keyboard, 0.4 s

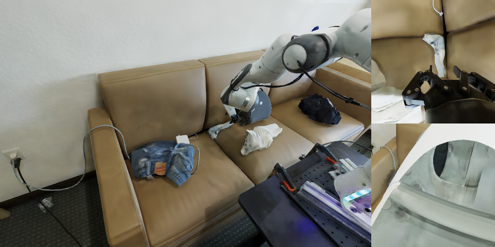R 332 730 883, -13 96 25, -31 -28 91, 69. Camera 835, 4 67 74, 100 -6 0

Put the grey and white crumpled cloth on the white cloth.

> a2 f35 w5 q3 l1 x1
